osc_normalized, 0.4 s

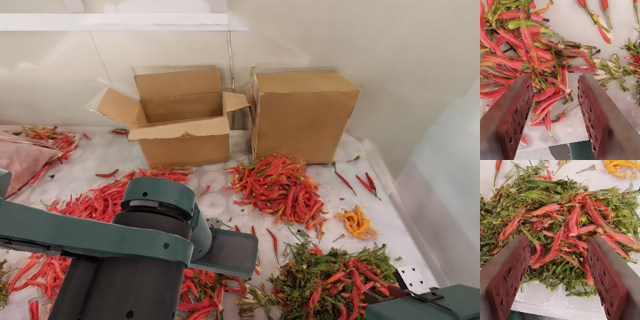R 533 -226 141, 48 11 -87, 21 -98 0, 34. L 580 58 142, 21 -2 -98, -15 -99 -1, 27. Base. Camera 426 0 559, 70 2 -71, 2 -100 -1

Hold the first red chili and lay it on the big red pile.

[0.000, 0.000, 0.000, 0.000, 0.000, 0.000, 0.24, 0.000, 0.000, 0.000, 0.000, 0.000, 0.000, 0.39, 0.105, -0.063, 0.001]
